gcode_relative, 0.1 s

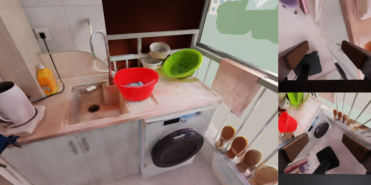R 246 -505 617, 55 1 -84, -51 -79 -35, 75. L 325 562 304, 22 9 -97, 96 -17 20, 75. Base. Camera 15 -1 868, 81 1 -58, 0 -100 -1

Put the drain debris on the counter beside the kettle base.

M100 (base) 4.8 -0.4 -0.4
